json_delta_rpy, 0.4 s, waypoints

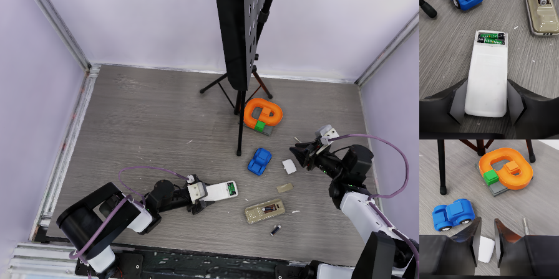R 390 -257 115, 71 65 -29, 67 -74 -4, 20. L 238 13 19, 34 -89 -29, -93 -36 0, 55. Camera 61 6 892, 40 2 -92, 7 -100 1

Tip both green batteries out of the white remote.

{"right": {"position": {"x": -45.4, "y": 48.8, "z": -15.1}, "rotation": {"roll": -13.7, "pitch": 21.3, "yaw": -10.5}, "grip": 0.22}, "left": {"position": {"x": 2.2, "y": 6.8, "z": -9.6}, "rotation": {"roll": 2.0, "pitch": 0.4, "yaw": 1.5}, "grip": 0.18}}
